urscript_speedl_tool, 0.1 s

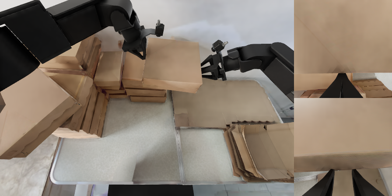R 206 403 356, -82 56 12, 15 1 99, 30. L -16 356 389, 34 94 -3, -11 0 -99, 0. Base. Camera 692, 0 86 50, 100 0 0

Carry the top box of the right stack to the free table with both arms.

speedl(in_tool([-0.004, 0.001, -0.003, 0.02, 0.02, -0.01]), a=5) # right
rq_move(177) # right
speedl(in_tool([-0.004, -0.005, -0.003, 0.00, 0.00, 0.00]), a=5) # left
rq_move(255) # left
set_base([-0.003, -0.012, 0.04])
